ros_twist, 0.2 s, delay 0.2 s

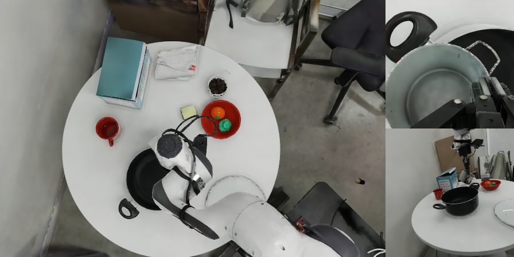R 602 43 213, -10 6 -99, -67 73 12, 6. Camera 519 52 1471, 11 -11 -99, -70 -71 0

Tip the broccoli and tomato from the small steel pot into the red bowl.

twist: {linear: {x: -0.011, y: 0.099, z: -0.012}, angular: {x: -0.58, y: 0.46, z: 0.14}}
gripper: {position: 0.000}
